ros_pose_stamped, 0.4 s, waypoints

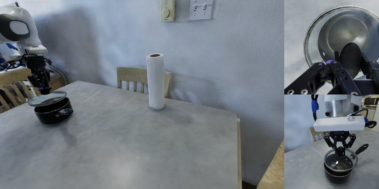R 562 260 162, -9 -5 -99, 79 60 -10, 37. Camera 271 -469 428, 75 46 -47, 49 -87 -7
pose: {position: {x: 0.5617, y: 0.2595, z: 0.1621}, orientation: {x: -0.443, y: -0.895, z: 0.042, w: 0.031}}
gripper: {position: 0.0366}

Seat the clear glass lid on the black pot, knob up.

pose: {position: {x: 0.5624, y: 0.2611, z: 0.1365}, orientation: {x: -0.442, y: -0.896, z: 0.041, w: 0.035}}
gripper: {position: 0.0000}
